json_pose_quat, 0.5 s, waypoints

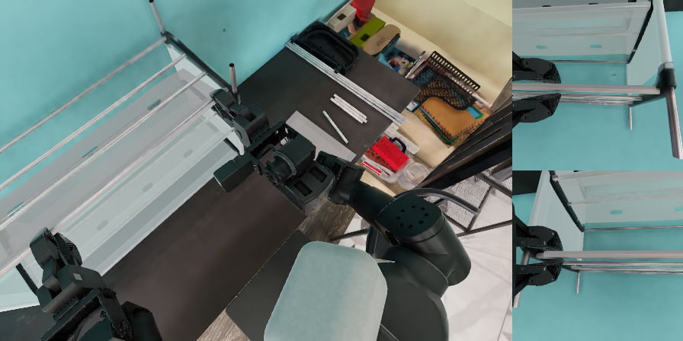R 529 -181 483, 96 -8 -26, 26 -1 96, 15. L 532 251 483, 97 -2 -26, 26 1 97, 15. Camera 206 16 996, 24 -25 -94, -72 -69 0
{"right": {"position": [0.529, -0.181, 0.483], "rotation": [0.449, 0.580, 0.543, 0.409], "gripper": 0.015}, "left": {"position": [0.532, 0.251, 0.483], "rotation": [0.437, 0.565, 0.558, 0.423], "gripper": 0.015}}

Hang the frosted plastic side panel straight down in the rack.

{"right": {"position": [0.526, -0.183, 0.481], "rotation": [0.449, 0.580, 0.542, 0.410], "gripper": 0.000}, "left": {"position": [0.532, 0.249, 0.483], "rotation": [0.437, 0.566, 0.557, 0.423], "gripper": 0.000}}
